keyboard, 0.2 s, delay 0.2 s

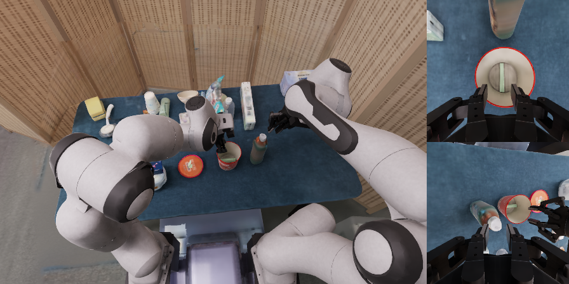R 224 801 508, -36 93 -3, -93 -36 -7, 26. L 34 957 522, 30 95 4, 9 1 -100, 34. Camera 1117, -1 87 49, 100 1 0

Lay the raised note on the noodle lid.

L> a26 r19 s5
